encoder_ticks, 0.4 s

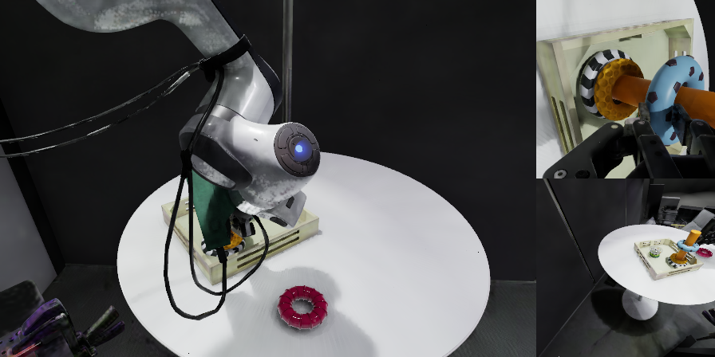R joints -33 21 19 -129 57 130 -42, 534 12 138, 17 70 -69, 21 66 72, 27. Camera 183 -475 548, 61 63 -49, 72 -70 -1
1672,2290,2264,583,2697,3529,1565,27

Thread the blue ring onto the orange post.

1674,2364,2267,607,2722,3569,1497,0
